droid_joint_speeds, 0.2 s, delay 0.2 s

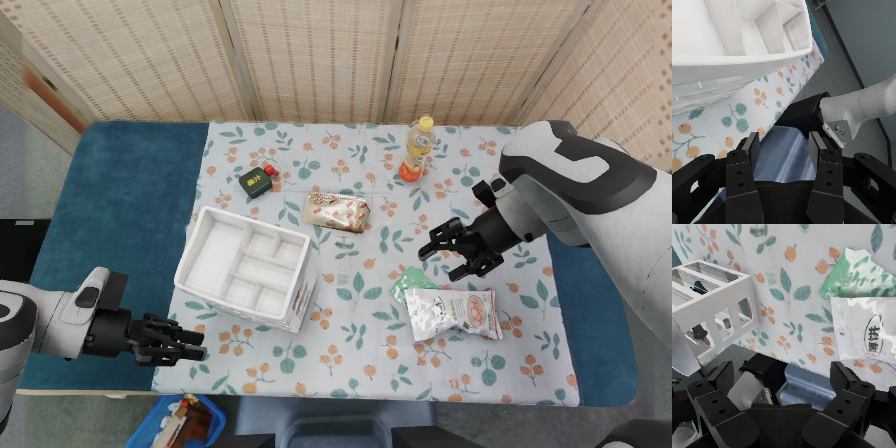R joints 27 6 -43 -134 39 101 -72, 400 -225 194, -26 67 -69, -30 -74 -60, 85. L joints 6 -16 23 -158 -38 101 40, 275 215 219, -15 -82 -55, -55 -39 74, 44. Camera 203 -28 869, 40 -1 -92, -5 -100 -1

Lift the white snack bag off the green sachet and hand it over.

[-0.26, 0.45, 0.29, 0.39, -0.01, -0.31, -0.67, 0.00, 0.09, 0.34, 0.14, -0.09, -0.31, -0.15, 0.10, 0.47]
